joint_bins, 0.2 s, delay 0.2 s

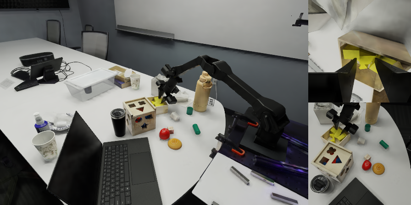R joints -17 162 127 -33 -13 97, 584 -135 72, 43 11 -90, -85 38 -36, 35. Camera 58 607 618, 52 -67 -53, -78 -63 2

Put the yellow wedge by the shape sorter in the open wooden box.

131 92 89 131 129 130 255
